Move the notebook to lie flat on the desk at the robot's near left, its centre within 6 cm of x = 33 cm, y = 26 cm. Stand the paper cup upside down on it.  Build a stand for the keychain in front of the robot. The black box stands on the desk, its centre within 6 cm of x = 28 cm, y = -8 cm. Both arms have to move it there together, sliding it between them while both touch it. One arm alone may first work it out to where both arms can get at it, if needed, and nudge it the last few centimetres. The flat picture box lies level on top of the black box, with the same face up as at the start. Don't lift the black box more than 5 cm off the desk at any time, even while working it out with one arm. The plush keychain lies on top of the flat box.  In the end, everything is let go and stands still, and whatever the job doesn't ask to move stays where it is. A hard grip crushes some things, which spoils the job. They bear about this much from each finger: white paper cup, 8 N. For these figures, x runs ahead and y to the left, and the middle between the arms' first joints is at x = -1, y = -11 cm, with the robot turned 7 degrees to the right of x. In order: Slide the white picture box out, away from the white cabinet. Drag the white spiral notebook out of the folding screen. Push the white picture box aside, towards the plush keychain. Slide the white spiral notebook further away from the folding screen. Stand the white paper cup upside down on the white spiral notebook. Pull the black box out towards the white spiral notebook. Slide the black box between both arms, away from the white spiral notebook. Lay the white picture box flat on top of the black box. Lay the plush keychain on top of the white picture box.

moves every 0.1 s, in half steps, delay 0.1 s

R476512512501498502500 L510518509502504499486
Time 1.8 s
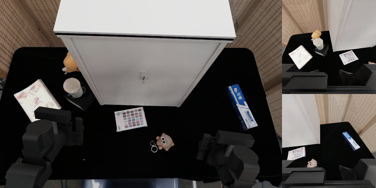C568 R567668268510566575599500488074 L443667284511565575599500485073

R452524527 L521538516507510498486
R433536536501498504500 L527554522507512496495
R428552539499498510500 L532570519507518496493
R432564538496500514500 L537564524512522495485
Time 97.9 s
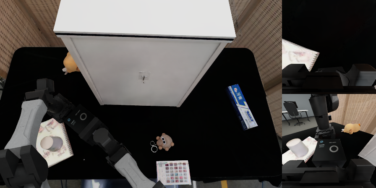C568 R447718289428543555561501579051 L424719305505599513559486580050

R542482474 L569482458498498491500
R540466475507494504500 L566484459500496492500
R541458478509494506500 L565484463502494492500
R542456480511494507500 L565484463502494492500
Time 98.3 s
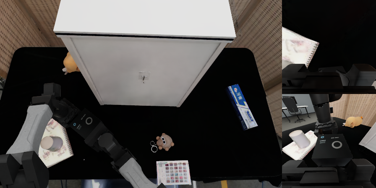C568 R453721282429548551560502580051 L431719299506599512558487580050

R544458482513494507500 L565484463502494492500
R543458484513492507500 L565484465502494492500
R541456484514492508500 L562484467502494492500
R541456484514492508500 L562484467502494494500
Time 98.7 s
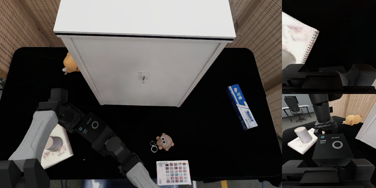C568 R459721278428548550558503581051 L437719295506599511557487581050

R539456483514492508500 L563484465502494494500
R540456481514492508500 L562484467503492495500
R539458483514492508500 L562486467504492493500
R539456483514492508500 L560486466504492493500
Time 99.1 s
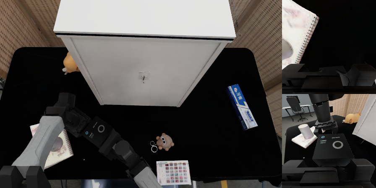C568 R467721273427548548556504583051 L445719289505599511555488582050

R539458485516492508500 L560486466504492493500
R539456483516492508500 L560486466502492492500
R541460484516492508500 L563486465502492492500
R541460484515492506500 L563486465502492492500
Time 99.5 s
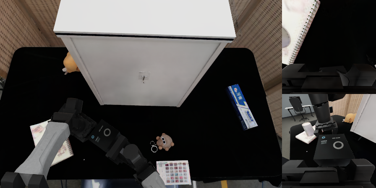C568 R474721269426548546555504584051 L452719285505599512553487584050

R541460486514490508500 L562486467504492493500
R539460485516490508500 L560484466502492492500
R539462483516490508500 L561486464502492492500
R540464481517490506500 L561488462502492492500
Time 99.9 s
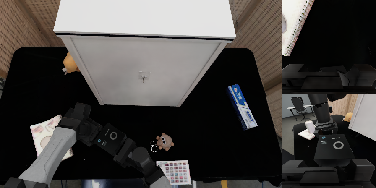C568 R482721265424548544553504585051 L459719280505599512551487585050

R538464483517490506500 L561486464502492492500
R539464483515490506500 L563486465502492492500
R539466483515490506500 L563486465502492492500
R540466481515490506500 L563488463500492492500
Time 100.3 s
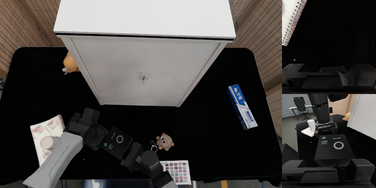C568 R488720262424548543551504586051 L465719277504599513549487586050

R531466485515490506500 L554488467500494492500
R524466488515490506500 L547488471501494490500
R517470492515492506500 L525486484501494490500
R515474491515492506500 L510484492501496490500
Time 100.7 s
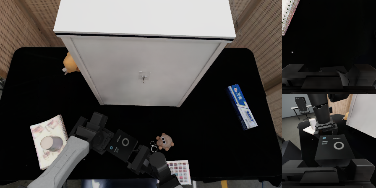C568 R494719259422547542549504587051 L470719273503599513547487587050

R514480493515494506500 L501484498501498490500
R517486492512496503500 L496484501502498492500
R517488492510496503500 L493484502502500492500
R514486493510496503500 L491484504502500494500
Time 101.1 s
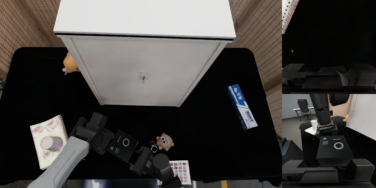C568 R495719259421545542548503588051 L470719274505599513546487588050

R514486493510498503500 L488484505502502494500
R515488491508498500500 L490484508503502495500
R513490491508498500500 L494484507503502495500
R512488495508498500500 L500484506503502495500
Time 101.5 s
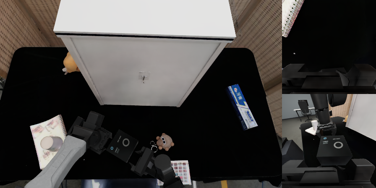C568 R496718259421544542548502588051 L467719274505599512546487588050

R510492492506498500500 L505484503503502495500
R510494492506498500500 L507484504504502493500
R510494492506498500500 L507484504504502493500
R510494492506498500500 L505484505505500495500
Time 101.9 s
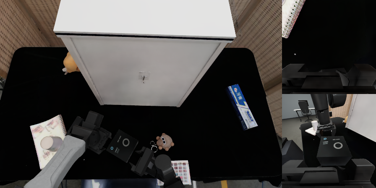C568 R496718258421544542548502588051 L467719274505599511547487588050

R507494496 L505484505505500495500
R504494499 L503486505505500497500
L503488505
L501492504
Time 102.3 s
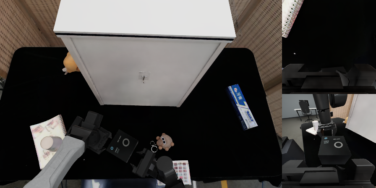C568 R497717258420543542547500588051 L468717274507599513546486587050

L501496504
hold
hold
hold
hold
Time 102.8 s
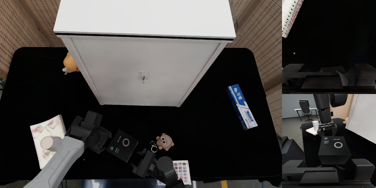C568 R497717258420543543547499588051 L468717275507599513546485587050

hold
R518490494494506498500 L492492500502508501500
R535480486491512496500 L485484500501516502500
R548474482486516492508 L475470500503530505500
R554484477480518489508 L470458496503544505500
R554502475472520487511 L467450485502552507500
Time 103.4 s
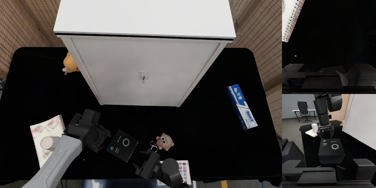C568 R503709257422541548552498586060 L465713277508599515555483582050

R554510475469522484506 L464446472500558508500
R551506480471522484512 L468446457499560510500
R549496488472524487507 L472446447497562512500
R547490494474524487505 L481454439497562512500
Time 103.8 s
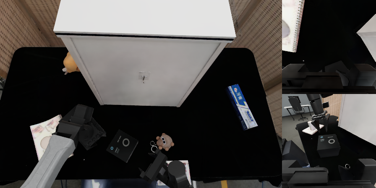C568 R509709254429550549558502581071 L461704275508598517573482566050

R547490496474526487500 L487460439495562511500
R545492495474526487500 L495472441495560511500
R545494493474526487500 L501480447497562512500
R545494495474526487500 L502490461500588515500
